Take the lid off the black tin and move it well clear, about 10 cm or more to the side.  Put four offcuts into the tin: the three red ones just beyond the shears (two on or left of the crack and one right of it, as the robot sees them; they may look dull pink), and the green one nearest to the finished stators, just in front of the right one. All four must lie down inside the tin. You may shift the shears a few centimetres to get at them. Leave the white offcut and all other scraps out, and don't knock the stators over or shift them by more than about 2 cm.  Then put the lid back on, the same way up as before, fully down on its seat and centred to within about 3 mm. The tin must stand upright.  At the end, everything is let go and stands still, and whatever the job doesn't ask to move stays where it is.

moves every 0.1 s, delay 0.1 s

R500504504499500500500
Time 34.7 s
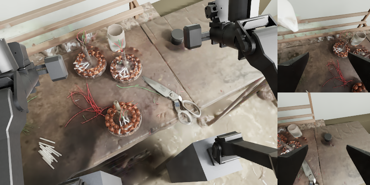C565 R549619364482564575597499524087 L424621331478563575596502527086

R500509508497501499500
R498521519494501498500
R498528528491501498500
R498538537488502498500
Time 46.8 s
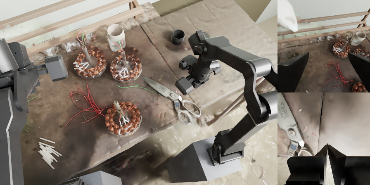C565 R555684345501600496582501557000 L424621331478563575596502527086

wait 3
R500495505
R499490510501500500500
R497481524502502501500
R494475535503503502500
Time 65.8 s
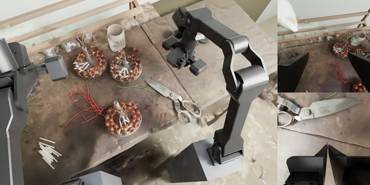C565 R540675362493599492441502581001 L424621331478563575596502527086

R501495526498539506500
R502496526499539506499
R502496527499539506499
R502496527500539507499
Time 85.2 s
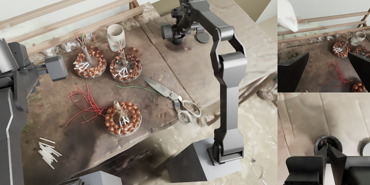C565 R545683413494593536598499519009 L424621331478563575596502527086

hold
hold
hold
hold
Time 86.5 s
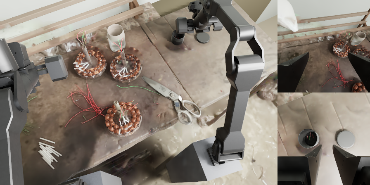C565 R563672408498593536600500506035 L424621331478563575596502527086

R540523507500508500540
R519523507500504500528
R507518505500501500508
R500509503
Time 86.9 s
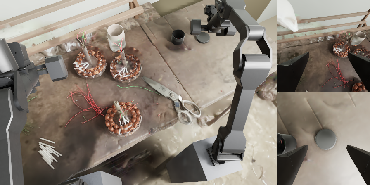C565 R577679410502593536600500496087 L424621331478563575596502527086

R499504501
hold
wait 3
R500505502
R500510504
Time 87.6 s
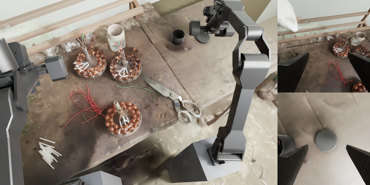C565 R577681411502593536600500496086 L424621331478563575596502527086

R500516506
R500518508
R500516508
R500513507
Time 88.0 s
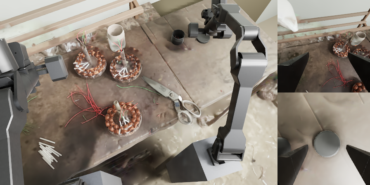C565 R577687413502593536600500496086 L424621331478563575596502527086

R500507504
R500502501
R500501500500500500468
R500502499500500500468
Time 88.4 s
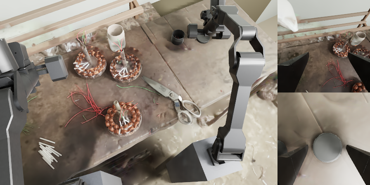C565 R577689414502593537600499496079 L424621331478563575596502527086

R499501500500500500483
R500502499499500500494
R500500500500500500494
R500500500500500500494
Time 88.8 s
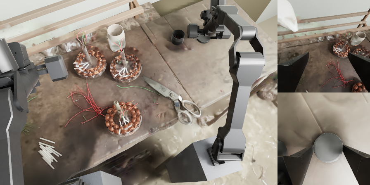C565 R577689415502593537600500496061 L424621331478563575596502527086

R500502499499500500504
hold
hold
hold
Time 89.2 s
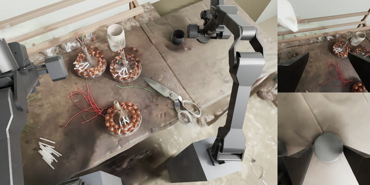C565 R577689415502593537600500496061 L424621331478563575596502527086

R500493500
R501486500
R495470500
R490457499
R473464497502490500500
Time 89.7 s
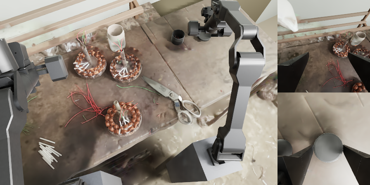C565 R576683414502594535600500497061 L424621331478563575596502527086

R460479495501480500500
R464492495500481500500
R476496496500488500500
R490497499501496500500
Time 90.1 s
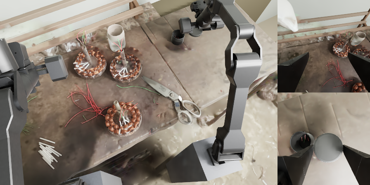C565 R562675412493593535598500517061 L424621331478563575596502527086

R497497500
R500497501
R499497500
R499497501
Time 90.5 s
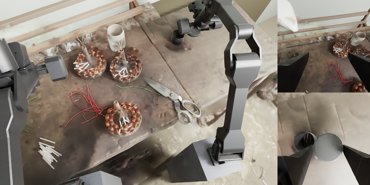C565 R561675412493593535598500519061 L424621331478563575596502527086

R499498500
R500498501
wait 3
R494499499503500501500
R488499498506500502500
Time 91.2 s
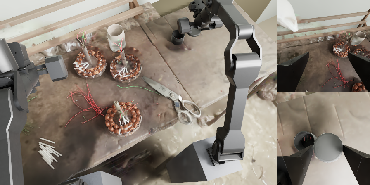C565 R561675412493593536598500519061 L424621331478563575596502527086

R475498496513500503500
R468497494518500503500
R468499494518500503500
R472500495516500503500
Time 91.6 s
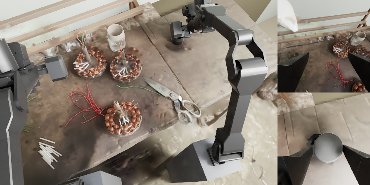C565 R551674410489584553598500520061 L424621331478563575596502527086

R484505498510500502500
R493510500503500501500
R499509502
R499508503
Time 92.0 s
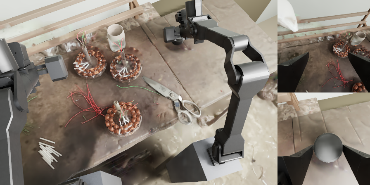C565 R545676409488578562598500519061 L424621331478563575596502527086

R499504505
R499501506
R499501504497500499500
R501501503494500498500
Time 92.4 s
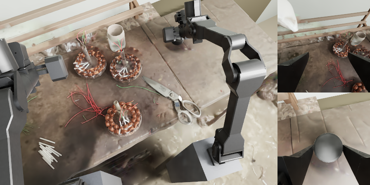C565 R545678411488578561598500519061 L424621331478563575596502527086

R499502502491500498500
R499503501489500498500
R500504501489500498500
R500503502490500498500
